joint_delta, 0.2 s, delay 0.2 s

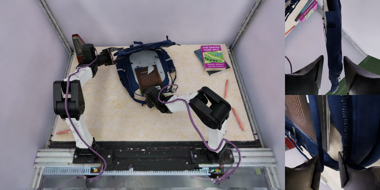R joints 48 111 55 7 22 112, 340 24 30, 67 20 -72, -68 -22 -70, 31. L joints 0 111 77 10 49 -113, 510 157 232, 60 -75 -28, 65 26 71, 40. Camera -151 17 956, 48 3 -88, 0 -100 -3

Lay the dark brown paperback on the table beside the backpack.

R456549557508458458502 L500500500501501500475
